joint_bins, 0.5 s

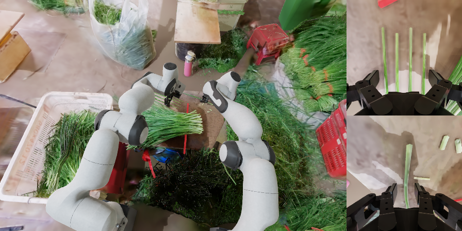R joints 6 74 13 -46 14 130 62, 804 -59 39, 12 43 -90, -96 28 1, 32. L joints -9 63 -4 -63 5 126 47, 753 152 26, 1 0 -100, -96 27 -1, 85. Camera 12 -28 1130, 49 11 -86, 21 -98 -1

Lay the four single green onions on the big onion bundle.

129 128 128 126 128 132 129 1 128 130 128 133 127 124 129 204
